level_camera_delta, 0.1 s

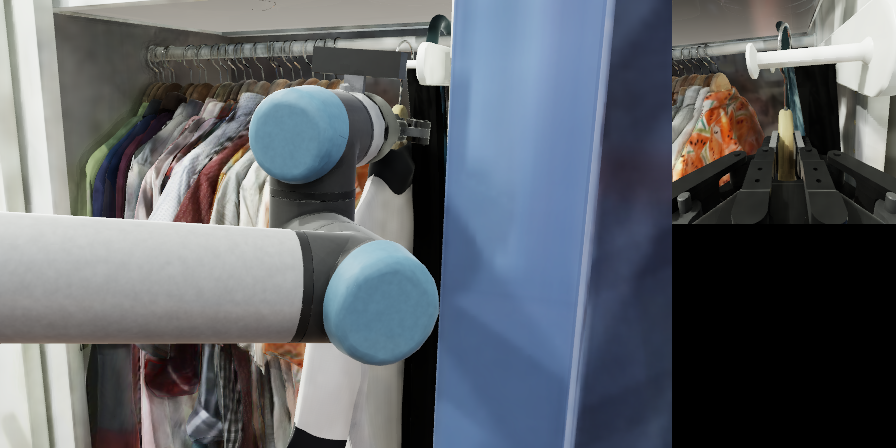R 67 38 760, 35 3 94, 93 8 -35, 12. Camera 838, 0 21 98, 100 0 0

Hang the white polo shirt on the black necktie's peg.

R500509502500500501488
